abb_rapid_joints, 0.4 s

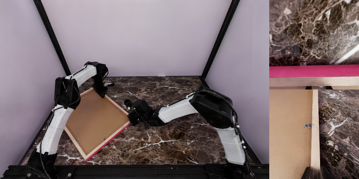R joints 63 124 70 15 10 8, 313 51 25, 56 55 -62, 71 -71 0, 14. L joints -17 151 142 -79 -1 29, 489 256 24, 3 1 -100, -71 -70 -2, 16. Camera -177 16 671, 75 1 -66, 0 -100 -1
T_ROB_R: MoveAbsJ [62.5,123.9,70.0,14.9,10.3,8.0], vmax, fine, tool0;
T_ROB_R: g_MoveTo 14.0;
T_ROB_L: MoveAbsJ [-16.8,150.5,141.7,-79.3,-1.0,28.9], vmax, fine, tool0;
T_ROB_L: g_MoveTo 16.3;

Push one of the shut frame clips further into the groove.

T_ROB_R: g_MoveTo 0.0;
T_ROB_L: MoveAbsJ [-17.0,142.9,140.3,-78.7,-0.3,29.7], vmax, fine, tool0;
T_ROB_L: g_MoveTo 17.5;
